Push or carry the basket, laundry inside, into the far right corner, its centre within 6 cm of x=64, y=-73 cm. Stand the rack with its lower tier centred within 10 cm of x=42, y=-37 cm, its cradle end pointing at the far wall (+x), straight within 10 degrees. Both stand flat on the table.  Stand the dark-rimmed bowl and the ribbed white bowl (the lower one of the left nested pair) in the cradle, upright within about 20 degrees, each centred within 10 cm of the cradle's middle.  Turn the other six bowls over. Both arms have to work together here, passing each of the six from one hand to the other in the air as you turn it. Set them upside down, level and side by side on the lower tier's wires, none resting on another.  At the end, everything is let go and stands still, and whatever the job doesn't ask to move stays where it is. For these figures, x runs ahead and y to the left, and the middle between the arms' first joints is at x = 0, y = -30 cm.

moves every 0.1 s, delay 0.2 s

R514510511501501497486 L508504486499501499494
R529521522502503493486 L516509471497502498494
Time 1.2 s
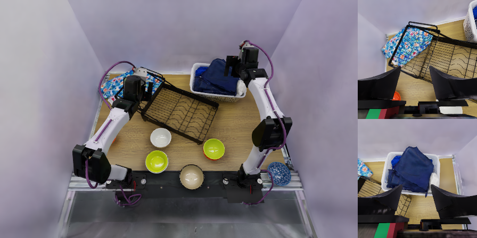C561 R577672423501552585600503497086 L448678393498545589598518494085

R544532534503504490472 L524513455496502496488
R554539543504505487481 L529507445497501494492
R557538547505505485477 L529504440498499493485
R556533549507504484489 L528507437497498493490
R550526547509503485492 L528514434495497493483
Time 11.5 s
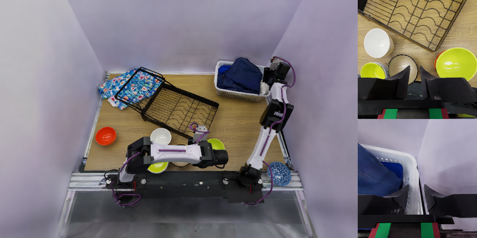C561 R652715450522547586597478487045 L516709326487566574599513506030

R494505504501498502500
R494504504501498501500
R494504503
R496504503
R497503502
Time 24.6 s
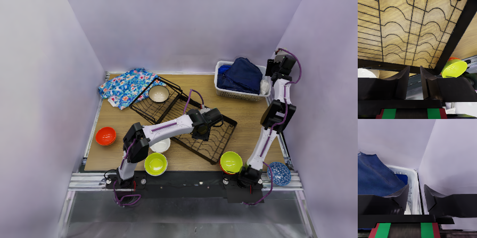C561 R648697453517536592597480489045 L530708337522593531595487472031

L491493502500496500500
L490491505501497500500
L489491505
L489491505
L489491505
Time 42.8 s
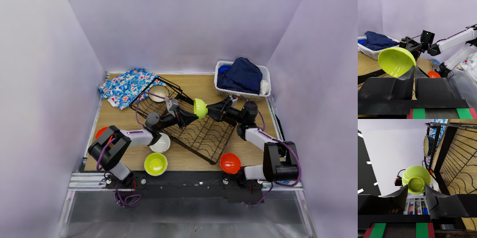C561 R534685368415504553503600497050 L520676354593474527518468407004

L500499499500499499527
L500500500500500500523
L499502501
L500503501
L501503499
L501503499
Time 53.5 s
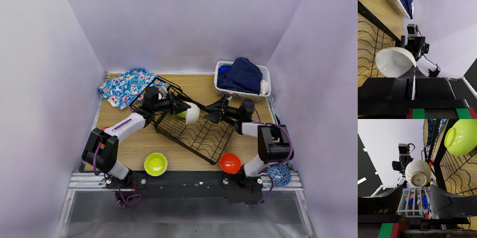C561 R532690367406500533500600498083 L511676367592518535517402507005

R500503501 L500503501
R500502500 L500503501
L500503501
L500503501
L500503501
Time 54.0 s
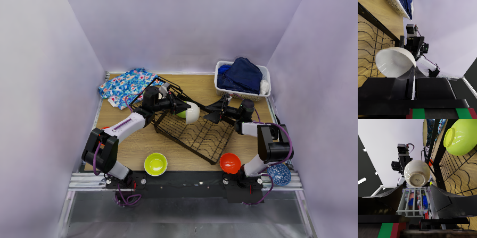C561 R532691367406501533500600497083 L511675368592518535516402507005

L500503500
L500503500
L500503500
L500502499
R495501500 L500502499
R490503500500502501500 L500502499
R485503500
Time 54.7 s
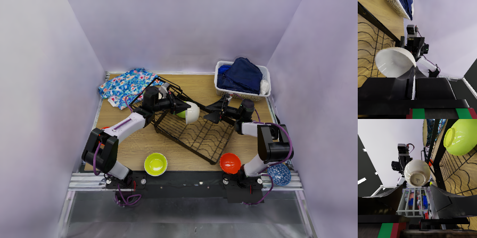C561 R532691367406501533500600497083 L511675368592518535517402508005

R483503501
R486504502498503501500
R489503502498503501500
R493503502498503501500
R495502502498502501500
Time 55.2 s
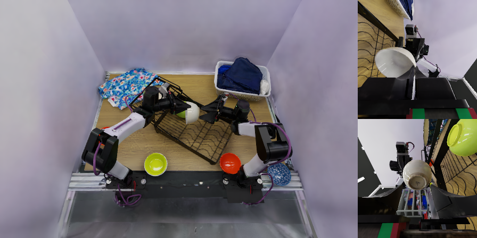C561 R526691367406500533500600499083 L511676368592518535517402508005

R497502502
R498502501
R500502501
hold
hold
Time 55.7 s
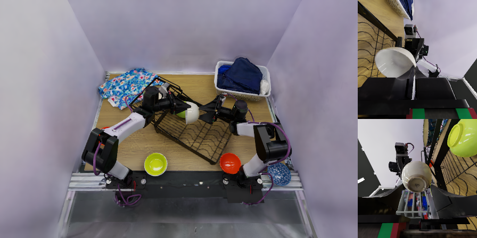C561 R524691367406500534500600499083 L511676368592518535517402508005

R500501501498501501460
R500501501498501501460
R500501500499501500460
R500499499499500501460 L500503500
R500500499499500500460 L500503500
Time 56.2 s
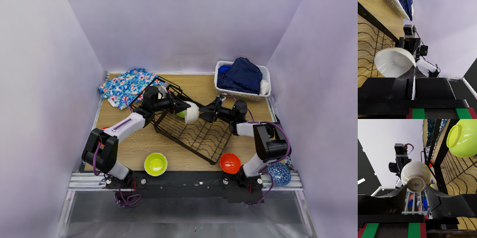C561 R524692368406500534500600498057 L510675368592518536516402507005

R500499499499500500460 L500503500
L500502500
L500502500
L500502500499500501526
L500502500499500501526
L500502500499500501523
L500502500
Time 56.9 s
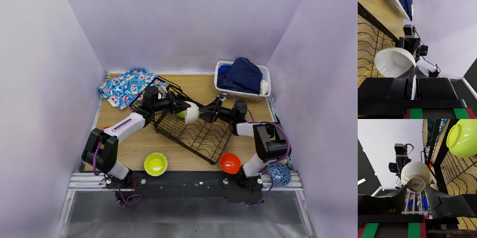C561 R524692368406501535500600497057 L510675368592518536516402507017

R500497499 L500502500
R500497499 L500502500
R500497499 L500502500
R506494499 L489503500
R512491500 L478503500
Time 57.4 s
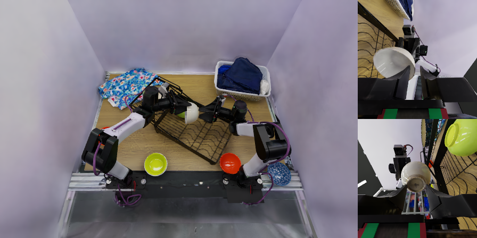C561 R524692368406501535500600495057 L510675368592518536517402508030

R519493500502507494490 L464504502500500504500
R524497499502513487490 L452505505501500508500
R528502498502517477490 L450509511502500516500
R529510499501519470490 L453511516503501523500
R530522502497518463490 L456512523504501531500
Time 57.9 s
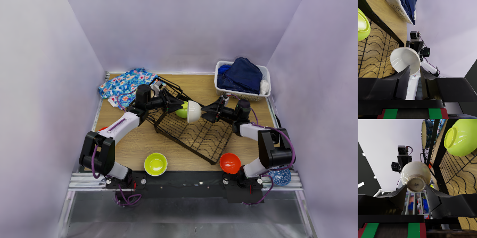C561 R528689367409505541504600497057 L500676371589522539521403508030

R531526505494517458490 L456519527503501537500
R532525505494512455490 L453534531499499542500
R533524500493508453490 L449546532497496545500
R531522495493501452490 L445548532497495546500
R529520492492497451490 L442543531498495547500
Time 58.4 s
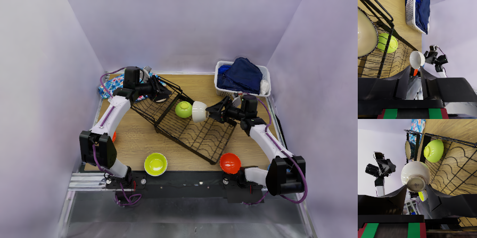C561 R539691368429539558543590492057 L484671384576545547552415497030

R529519492491492452490 L441538534499494547500
R530520493490490452490 L439535535500494547500
R531519493489488453490 L441535533500493544500
R531516492489486454490 L443535530499493542500
R530514493489484458490 L453538524499494535500
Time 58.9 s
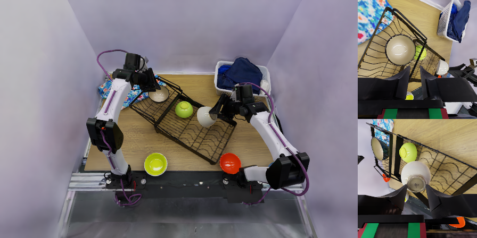C561 R548694366459575551583554489057 L468679399542572554587451497030

R530513494489484461490 L461539520499495529500
R529519494490486468490 L474531512499497520500
R527523494491488473490 L483523508498497513500
R520518495494492482490 L490518507498498508500
R514511498496494488490 L494516506498498505500
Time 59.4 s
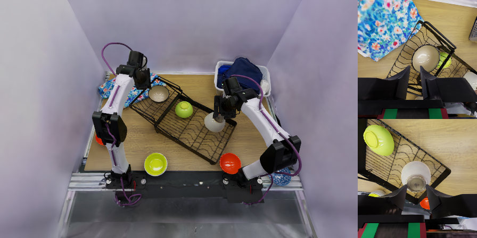C561 R555699365488592537599513500057 L456687407513581557599483501030

R509508498496496492490 L496515505498499503500
R507508498496497494490 L497513505499499502500
R505507497496497495490 L498512504
R505507497496498496490 L498510503
R504507497496498497490 L499507501
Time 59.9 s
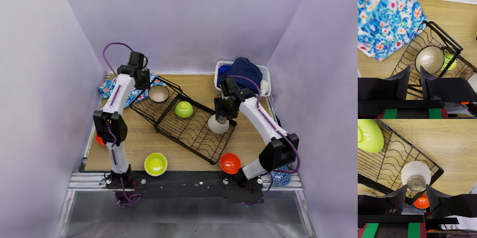C561 R559701364495593536600503505057 L454689408509582557599487502030

R503504498497499498490 L499503501
R502501499
hold
R500498501
R500498502
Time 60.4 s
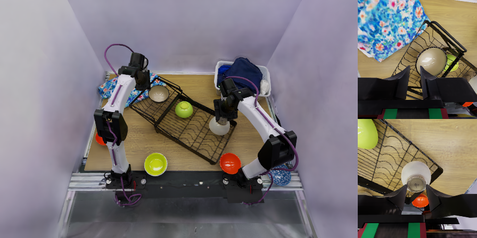C561 R560703363498595532600500507057 L454691408508582557599488502030

R500498502
R500498502
R500498502
R500498502
R499498502
R499498502
R501509500502500500490 L503508498501500502500
R504521499503501499490 L505516497503500504500
R505530498504501498490 L504520497505499506500
R507534496505501498490 L505511500508499506500
R506524500506501499490 L503492506513499505500
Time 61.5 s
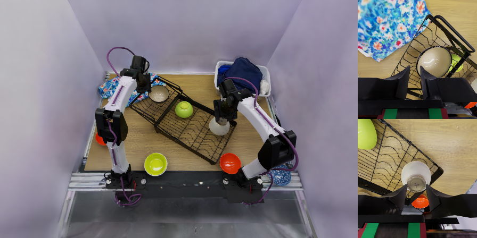C561 R560706363498595531600499507057 L454699407506584553600491503030

R505515504508501500490 L499482509514499504500
R503508506508501500490 L497477510513499503500
R502506504507500500490 L497478508511499502500
R502506501504500500490 L498479507509499502500
R502505499 L498479507509499501500
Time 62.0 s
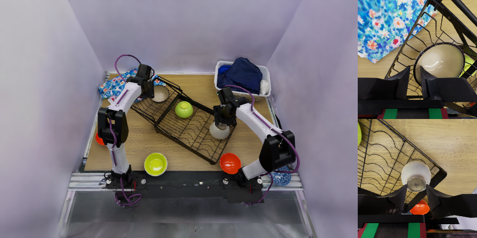C561 R562714362501594534600497506057 L456706406503583555600496501030

R502505499 L498479507508499501500
R502505498 L498479507508499501500
R502505497501500500518 L498479507508499501470
R502505497501500500518 L498480506508499501470
R502505497500500499517 L499482506507499500481
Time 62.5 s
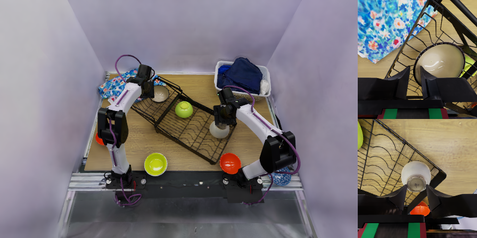C561 R562715363501593537600497505057 L455706406502583556600497502025

R502503498 L499494500502500500493
L501498499500500499492
L502498500500500499492
L502498500
R500493499 L502493501
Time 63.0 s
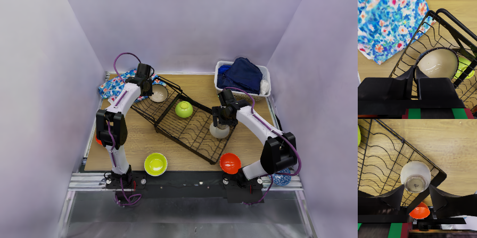C561 R562716363501593537600497505074 L455702408500579562600498502008

R500487499 L503489502
R495479490501495501500 L504487504499500497492
R491470483504490503500 L506485508499500497492
R482469468508480506481 L509488512499500496492
R474474454510472509481 L511497514497500495492
R468487439509464510471 L511509514493499495492
R465497434509460510484 L512517513491499494492
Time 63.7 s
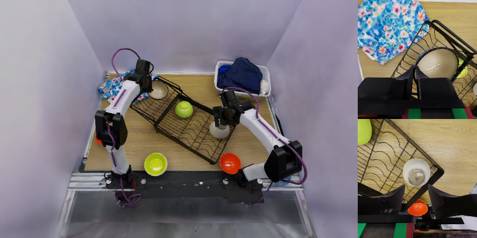C561 R561708358496590544599498514062 L455695409501577564600498502008

R461499436510458510477 L513517512491500493492
R459499437511457511488 L514514511492500493492
R460499441511460511491 L514511510493500493492
R463502444510462511500 L513512510494500493492
R469510455508470509500 L511517506494500494492
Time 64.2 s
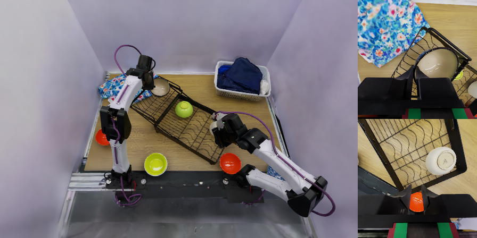C561 R549705334463580548580502560029 L458696415503579561600495502008

R474517464506476507500 L509522503494501495492
R482514480503486504500 L509520502494501495492
R487507492501493502500 L508517502495500496492
R490499501 L507516502495500496492
R492497503 L507514502496500496492
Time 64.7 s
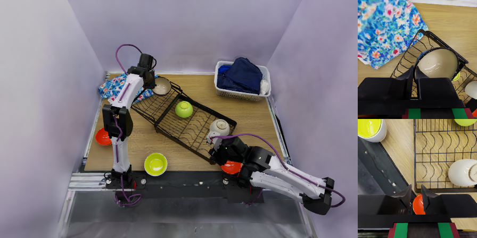C561 R539709317440571537554501584029 L459697416505580559600493502008

R493499502 L506513502496500496492
R494499502 L507513502496500496492
R494500501 L506511502497500497492
R496499500 L504507501498500498492
R497498500
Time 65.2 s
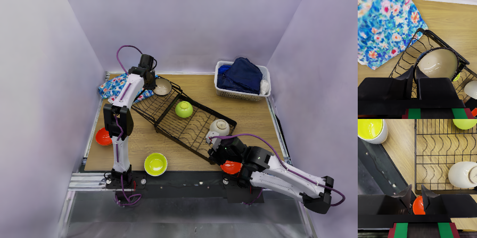C561 R538709318440570538553500585029 L460700417506582557600491503008

R498498499 L501495500
R499498499 L500494500
L500495500
L500496500
L500496500
